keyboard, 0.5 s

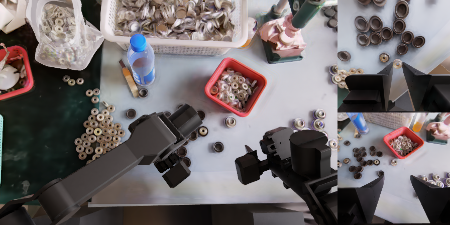R 229 614 97, -20 80 57, 94 0 33, 60. L -23 686 83, 0 100 0, 60 0 -80, 17. Camera 741, 0 96 28, 100 0 0

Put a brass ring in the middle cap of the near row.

R> d11 r10 k1 e2 l1 x1 L> d15 f2 s4 x7
